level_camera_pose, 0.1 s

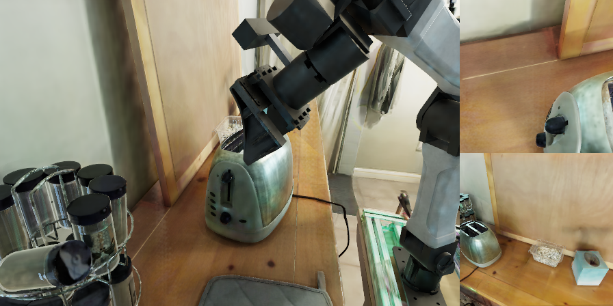R 47 181 396, -64 68 36, 47 -2 88, 74. Camera 422, -1 43 90, 100 1 0
R512545349436568536547498588074

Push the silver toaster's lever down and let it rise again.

done
